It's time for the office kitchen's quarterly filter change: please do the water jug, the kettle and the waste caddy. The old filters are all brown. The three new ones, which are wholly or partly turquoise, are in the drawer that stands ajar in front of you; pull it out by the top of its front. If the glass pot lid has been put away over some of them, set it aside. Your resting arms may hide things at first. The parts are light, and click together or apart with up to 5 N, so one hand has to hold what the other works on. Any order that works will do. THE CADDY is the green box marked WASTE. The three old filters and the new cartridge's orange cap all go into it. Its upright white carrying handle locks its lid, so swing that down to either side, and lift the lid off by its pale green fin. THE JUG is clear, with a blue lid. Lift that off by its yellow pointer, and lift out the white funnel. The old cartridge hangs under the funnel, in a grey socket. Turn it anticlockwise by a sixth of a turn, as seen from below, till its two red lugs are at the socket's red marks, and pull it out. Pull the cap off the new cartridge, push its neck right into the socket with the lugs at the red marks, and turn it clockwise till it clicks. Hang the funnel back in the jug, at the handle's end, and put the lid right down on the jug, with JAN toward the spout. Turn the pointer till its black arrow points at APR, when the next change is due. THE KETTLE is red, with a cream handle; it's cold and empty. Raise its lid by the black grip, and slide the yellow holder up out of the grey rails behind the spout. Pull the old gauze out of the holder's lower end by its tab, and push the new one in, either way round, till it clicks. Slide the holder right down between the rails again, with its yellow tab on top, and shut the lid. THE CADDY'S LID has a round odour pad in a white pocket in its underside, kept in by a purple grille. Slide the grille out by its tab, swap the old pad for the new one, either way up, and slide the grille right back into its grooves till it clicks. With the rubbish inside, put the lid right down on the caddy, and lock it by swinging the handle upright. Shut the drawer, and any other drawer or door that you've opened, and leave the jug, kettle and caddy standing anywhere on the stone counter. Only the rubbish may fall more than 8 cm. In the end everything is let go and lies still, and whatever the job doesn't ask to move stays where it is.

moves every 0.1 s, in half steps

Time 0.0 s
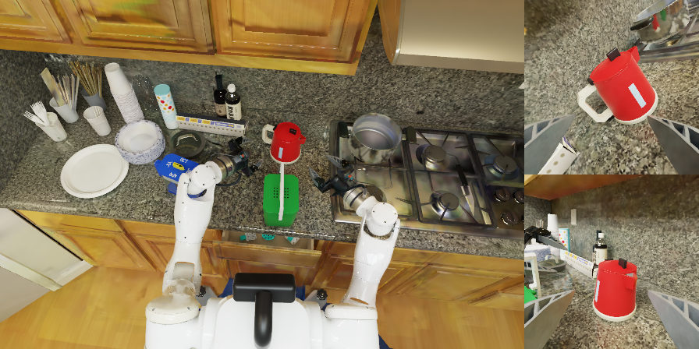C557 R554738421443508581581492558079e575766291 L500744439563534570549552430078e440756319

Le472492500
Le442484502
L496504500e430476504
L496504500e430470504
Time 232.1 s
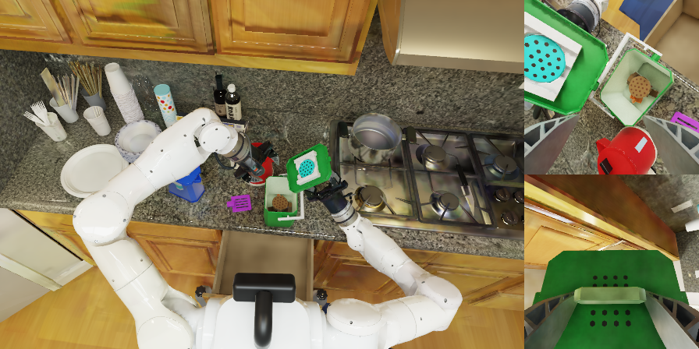C557 R541712395438438549431572504064e617723294 L508717393553584514431552449068e416660325

L454544502486468510500
L454544502484466509500
L456544503483466511500
L457544501485468512500
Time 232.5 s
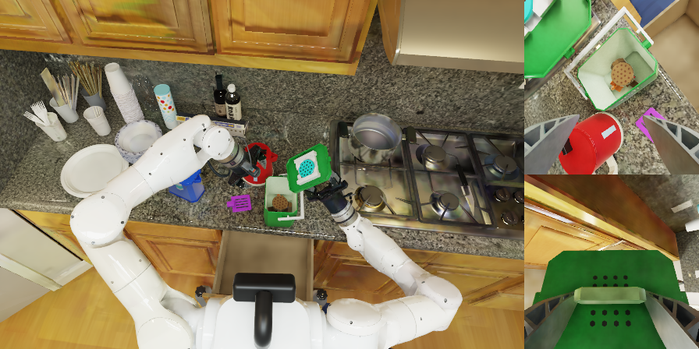C557 R541712395438438549431572504064e617723294 L499727394543589516444541428068e415660324

L459542502486468510500
L459542502486468510500
L456544503485468512500
L457546501483468511500
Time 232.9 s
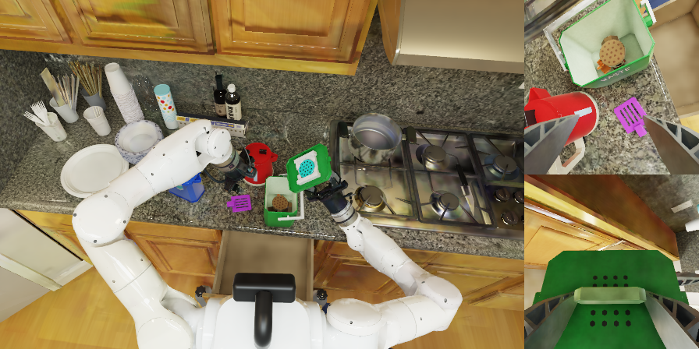C557 R541712395438438549431572504064e617723294 L491735395532593516461528413068e415660324

L456548503483468511500
L454548504485468512500
L454550502485466512500
L454550502484466509500
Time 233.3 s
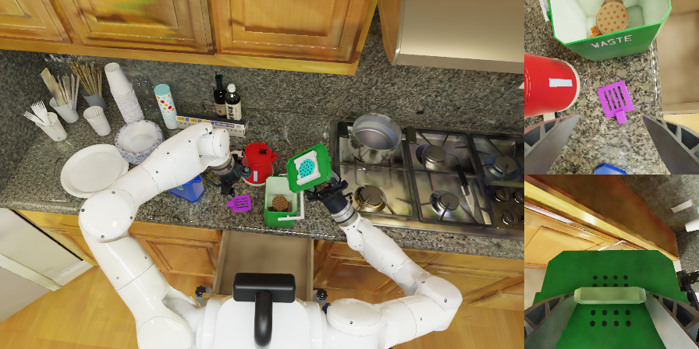C557 R541712395438438549431572504064e617723294 L481745396521597512482516403068e417661326

L456552505484468509500
L456556505485466512500
L465558502486470510500
L474554501489476507500
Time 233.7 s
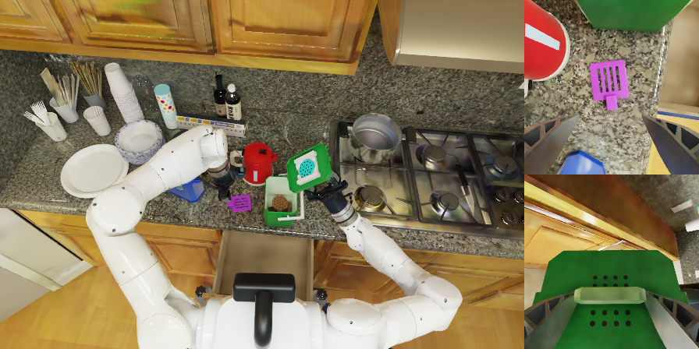C557 R541712395438438549431572504064e617723294 L474756396513599506504506400068e420664330

L480548503491480507500
L487530500494488504500
L496524500496494500500
L497524501497496501500
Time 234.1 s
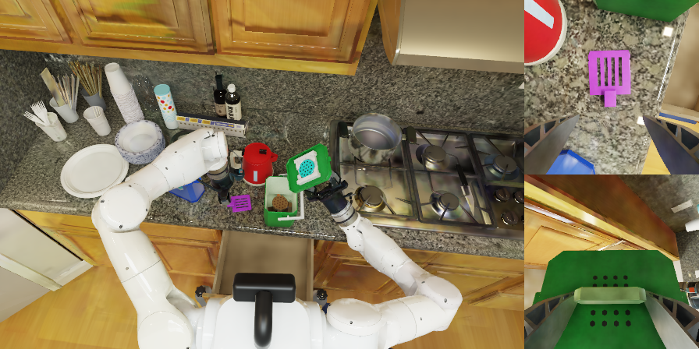C557 R541712395438438549431572504064e617723294 L471762397510599503512502401068e421667332

L497526501
L501520498497496501500
L499518497e513496505
L500516500e514494503
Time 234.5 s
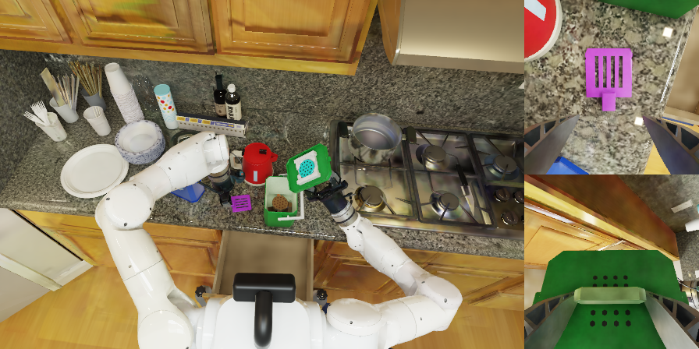C557 R541712395438438549431572504064e617723294 L472766397510600502514501401068e423668334

L495514502499498502500
L497512501499496502500
L497510501
L498506499
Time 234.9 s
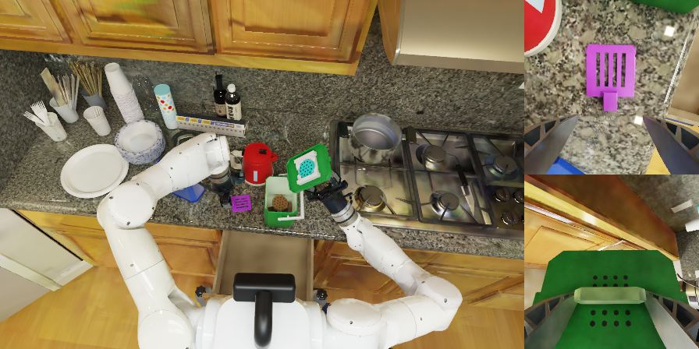C557 R541712395438438549431572504064e617723294 L471768397509600502516501401068e423668334

hold
hold
hold
L498512499498500499466
L497524501498500499466
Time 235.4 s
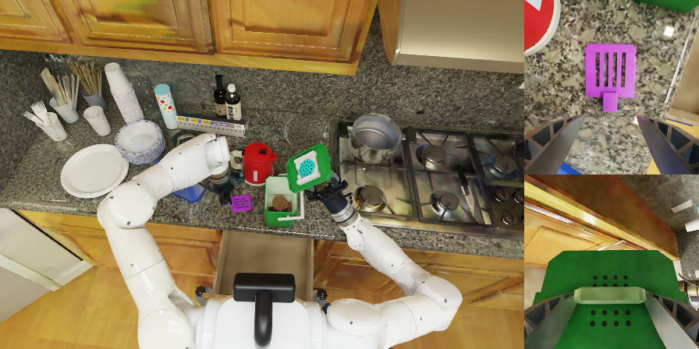C557 R541712395438438549431572504064e617723294 L471770397509600502516500401047e423669335

L497532501500500500479
L500530500
L501524498
L503520499
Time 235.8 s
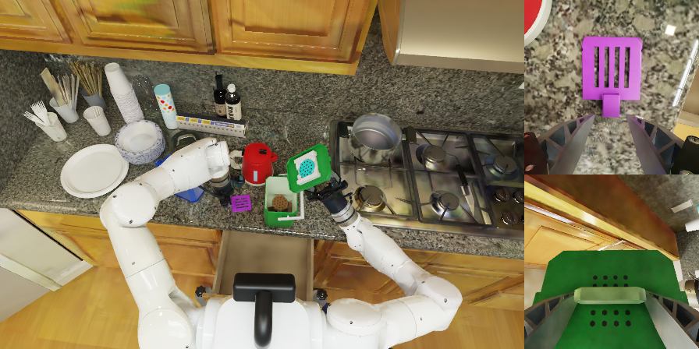C557 R541712395438438549431572504064e617723294 L471775397508600502516500401035e424671336

L503518499e509500503
L504514500e511498504
L499512502
L501514503
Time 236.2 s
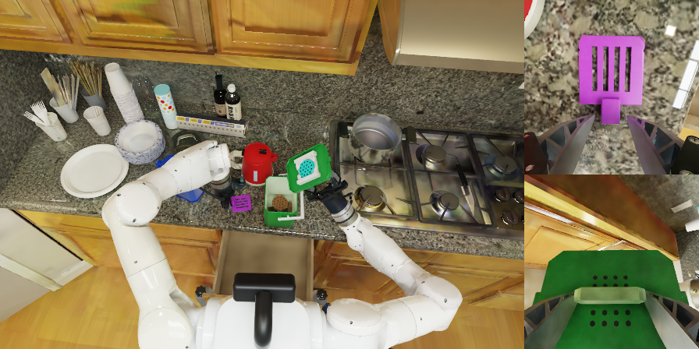C557 R541712395438438549431572504064e617723294 L471778397509600502516500401035e425671337

L500514500
L501508498
hold
hold
hold
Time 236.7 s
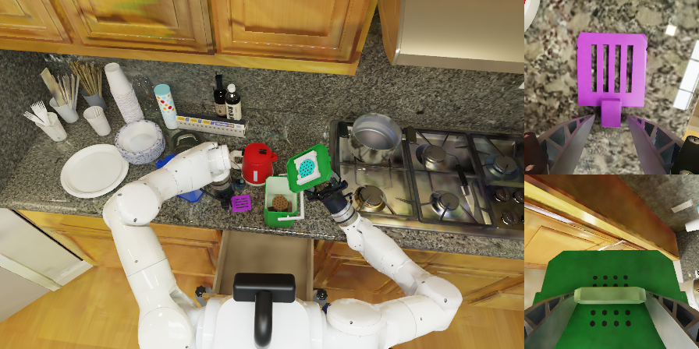C557 R541712395438438549431572504064e617723294 L471779397509600502516500401035e425672337

L500500500500500500465
L500500500500500500465
L500500500500500500480
L500500500500500500481
L500500500500500500481
L500500500500500500481
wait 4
L500476500
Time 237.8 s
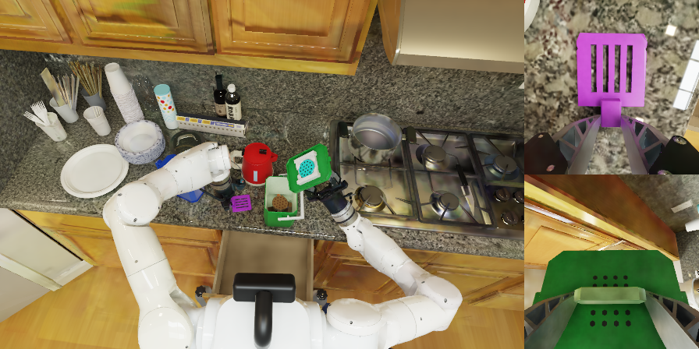C557 R541712395438438549431572504064e617723294 L471779397509600501516500401019e424671336

L500452500
L507416505503500491490
L511396504507502481490
L521398501511502470490
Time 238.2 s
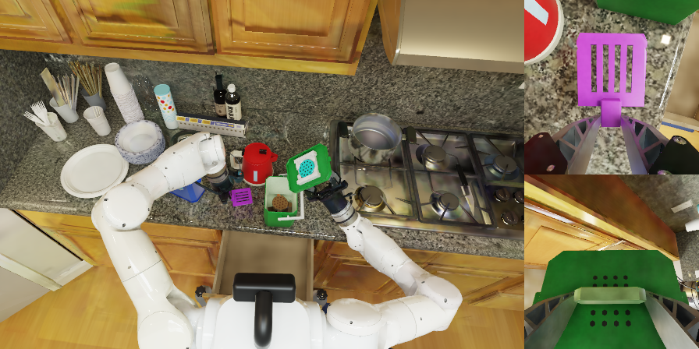C557 R541712395438438549431572504064e617723294 L473764396518598503515501401019e420667331

L530412498513502464490
L536426494513504464490
L543430494513504464490
L558428492511504464490
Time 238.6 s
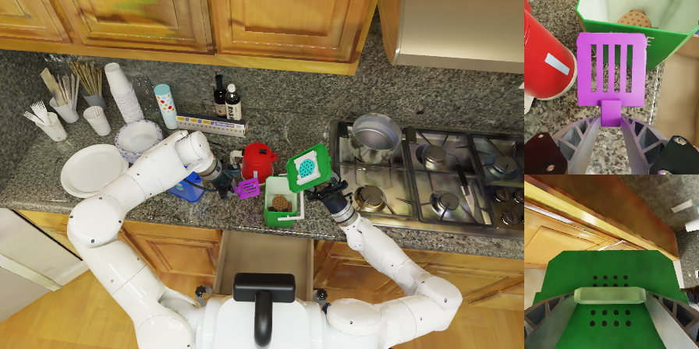C557 R541712395438438549431572504064e617723294 L482749395542590510513505401019e408667323

L567426491509506463490
L565426490511508464490
L554428492511506464490
L556438493511506464490
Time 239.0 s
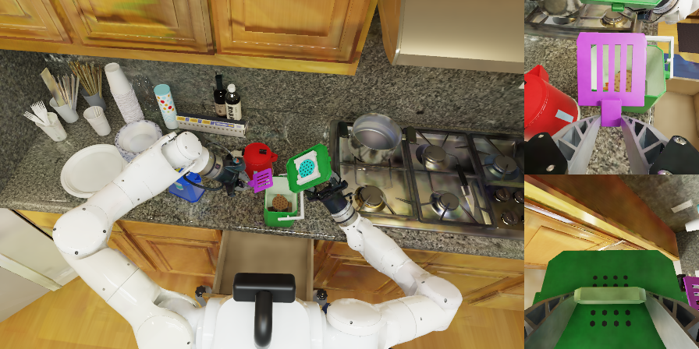C557 R541712395438438549431572504064e617723294 L495734393565575514510511401019e402670319

L560446494511506466490e483516489
L557474495507506475490e497510503
L544498501505502487490
L538510501503502492490
